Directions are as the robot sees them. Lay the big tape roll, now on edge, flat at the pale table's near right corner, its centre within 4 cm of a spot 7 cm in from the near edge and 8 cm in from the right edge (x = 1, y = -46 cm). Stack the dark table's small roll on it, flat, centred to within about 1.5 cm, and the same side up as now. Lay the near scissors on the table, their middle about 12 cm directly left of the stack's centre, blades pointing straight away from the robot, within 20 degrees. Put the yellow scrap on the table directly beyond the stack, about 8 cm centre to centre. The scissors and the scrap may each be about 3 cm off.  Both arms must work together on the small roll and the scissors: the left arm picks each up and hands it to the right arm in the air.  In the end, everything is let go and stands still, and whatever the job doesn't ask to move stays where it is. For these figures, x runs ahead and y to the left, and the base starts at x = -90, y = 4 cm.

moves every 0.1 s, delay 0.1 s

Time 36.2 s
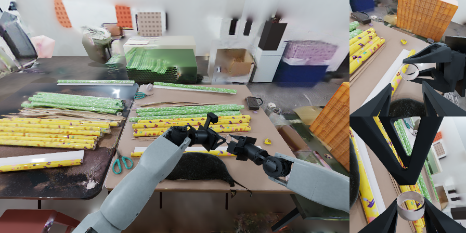C540 R559630370456529585537419546035e657588248 L545624366587539532541481411044e435636266 E500540

R533515481495508511500 L468503495500493505500
R534514481496509512500 L470504494499493505500
R534513481496509512500 L471506493499494505500
R533514480496509512500 L472506493499494505500e475496489
R533513480496509512500 L471505494499494504500e473494490
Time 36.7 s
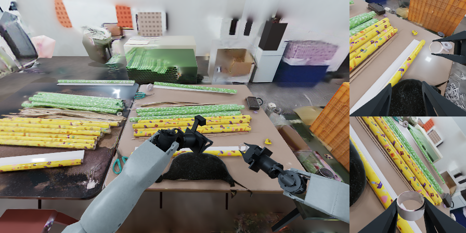C540 R574636361464526590561433544035e662584237 L531626364578546541553484417044e425636260 E500540

R533513480496508512500 L467505496499494505500
R533512481496508512500 L468505496499493505500
R534512482496509512500 L471506494499494505505
R533511481496509512500 L473507492499494505505e474492490
R532511481496508512500 L472506493499494505500e471489491
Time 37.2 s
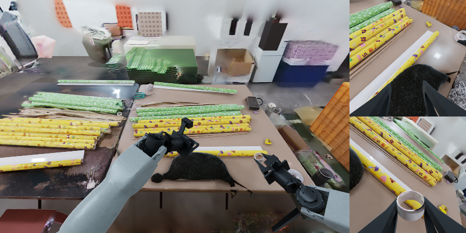C540 R590642352472524593580453536035e666578228 L516629362568553550565487425048e415634254 E500540

R533511481496508512500 L467505495499494505500
R534512481497509512500 L468503497500493505500
R534512481497509512500 L471505494499494505500e476490490
R533513480496509512500 L475508491498495504500e472486492
R534513481495509512500 L471506493499494505500
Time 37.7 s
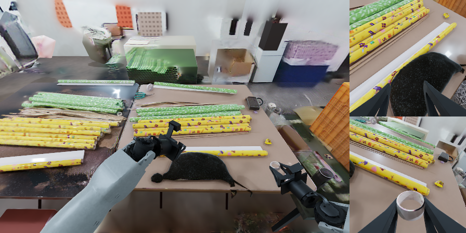C540 R605646344481523595594476525035e669571222 L502633359559560554572491432048e404631250 E500540

R522507489497505506500 L476500501501495504500
R518505491498504505500 L485501497500497502500e480486499
R518506490498505507500 L487504495499497502500e477483500
R519507489498505507500 L483502495499497503500
R515505491499503504500 L482496503501497503500
